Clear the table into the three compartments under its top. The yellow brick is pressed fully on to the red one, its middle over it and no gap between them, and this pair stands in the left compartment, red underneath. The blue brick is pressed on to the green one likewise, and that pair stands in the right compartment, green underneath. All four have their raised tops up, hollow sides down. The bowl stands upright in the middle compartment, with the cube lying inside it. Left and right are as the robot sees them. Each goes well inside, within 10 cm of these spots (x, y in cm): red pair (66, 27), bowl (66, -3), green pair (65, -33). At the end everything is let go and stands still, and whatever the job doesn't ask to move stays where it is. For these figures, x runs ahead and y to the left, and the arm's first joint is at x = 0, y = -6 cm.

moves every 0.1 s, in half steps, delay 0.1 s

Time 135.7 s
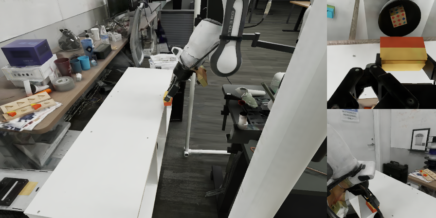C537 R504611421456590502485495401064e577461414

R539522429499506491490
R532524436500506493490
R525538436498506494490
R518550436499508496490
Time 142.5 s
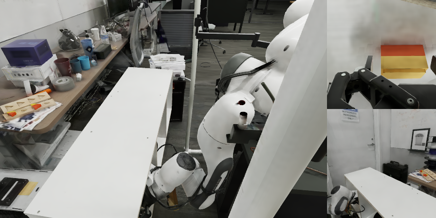C537 R468693337443582494511500401088e564557355

R521446498496504501500
R536438500493508497500
R549444499488514493500
R559452495485520491500
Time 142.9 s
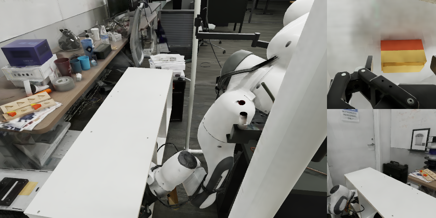C537 R469690338442581494509498400088e563554354

R562460495482522490500
R562466495482524490500
R547468498486518493500
R539468498487514494500
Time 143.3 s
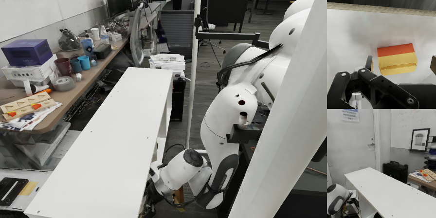C537 R475688337445583494498491400088e562548352

R534468497487514494500
R532468498487514494500
R531468496485514495500
R527468494489512498500
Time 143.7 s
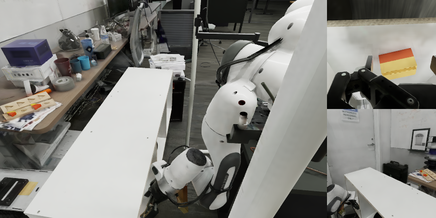C537 R479688337446584494491487401088e561546353

R526468492489510498500e487458502
R526468492489510498500
R527468490489508498500
R527468487490506499500
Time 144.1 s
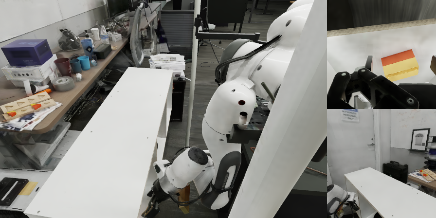C537 R481688338447585494484483403088e560545353

R522468486492504498500
R518468488494502499500
R514468488
R512468490
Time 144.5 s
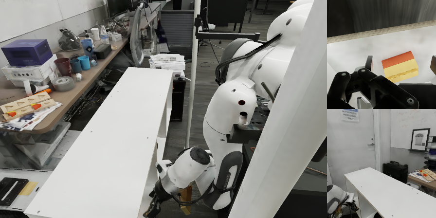C537 R482688337447585493481481404087e560544353

R512470490
R514474493
R514484500
R513494508
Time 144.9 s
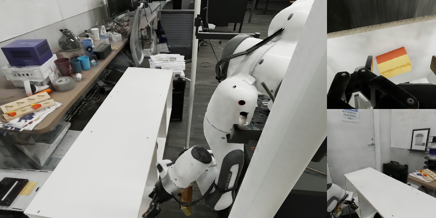C537 R482684335446584492481479404087e560542352

R510502512
R506506508
R502508503
R499506498
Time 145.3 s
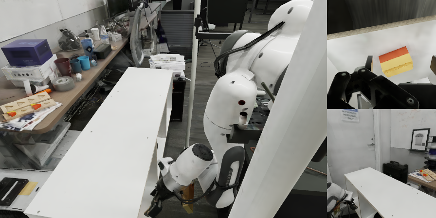C537 R484683337448585492480479404087e559539353

R497504495
R497504495
R496504498
R496504498
